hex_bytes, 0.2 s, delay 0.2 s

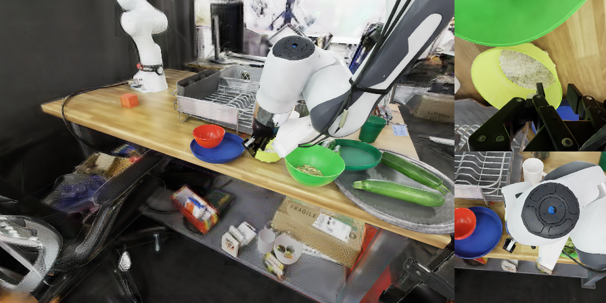R 101 362 566, -5 90 43, -77 24 -59, 36. Camera 404, 1 55 84, 100 -2 0

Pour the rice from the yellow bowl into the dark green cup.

8008008008008008009AA
